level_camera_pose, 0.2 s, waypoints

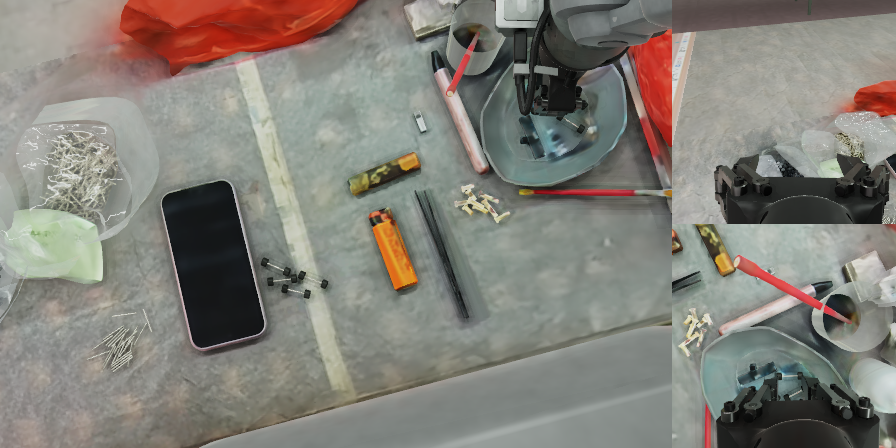R 206 1071 340, 0 100 0, 3 0 100, 28. L -386 872 83, 0 60 80, 100 -2 1, 89. Camera 1092, 0 98 19, 100 0 0
R551768335500600500503500600028 L404718271500560580600498501089

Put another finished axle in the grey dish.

R552768335500600500502500600044
